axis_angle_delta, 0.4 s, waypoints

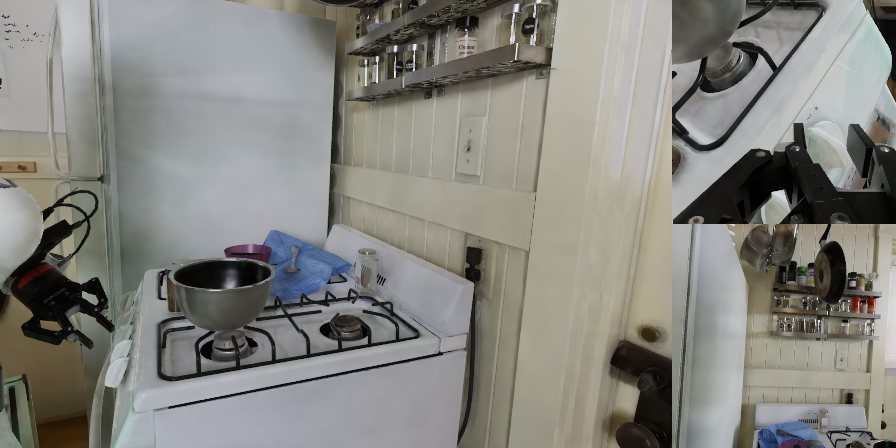R 188 104 34, 48 -72 -50, -87 -32 -39, 35. Camera 74 -656 361, 63 75 -18, 77 -64 4

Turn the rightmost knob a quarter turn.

position: -2.9 -0.2 -4.4; rotation: -0.53 0.23 0.82 51.2; gripper: 3.5
